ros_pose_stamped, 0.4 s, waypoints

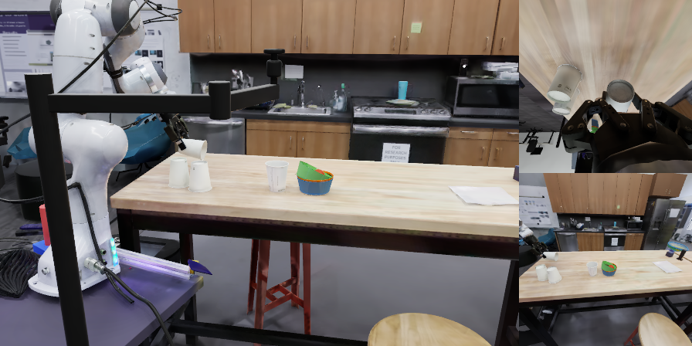R 564 62 105, 13 -44 -89, 97 23 3, 60. Camera -766 -809 481, 88 38 -29, 40 -92 0
pose: {position: {x: 0.5637, y: 0.0615, z: 0.1049}, orientation: {x: 0.606, y: 0.759, z: -0.133, w: 0.195}}
gripper: {position: 0.0604}

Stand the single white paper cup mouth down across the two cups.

pose: {position: {x: 0.5006, y: 0.0154, z: 0.2041}, orientation: {x: 0.656, y: 0.752, z: 0.064, w: 0.014}}
gripper: {position: 0.0609}
